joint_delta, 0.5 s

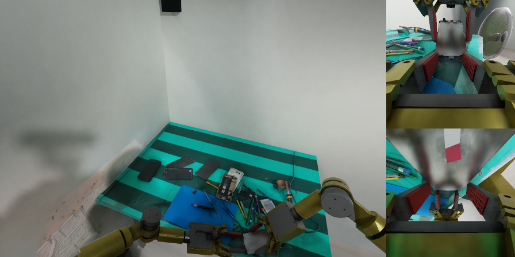R joints -80 67 -128 115 46 -87 -44, 372 -228 36, -1 48 -88, -100 -4 -1, 68. L joints -106 -104 137 -51 -90 39 100, 374 -173 15, 1 -96 -26, -100 -2 0, 45. Torso joints 246. Base. Camera 57 0 776, 81 0 -58, 0 -100 0

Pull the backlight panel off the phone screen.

R500500500500500500502493 L503521528457514483449501 B500500500
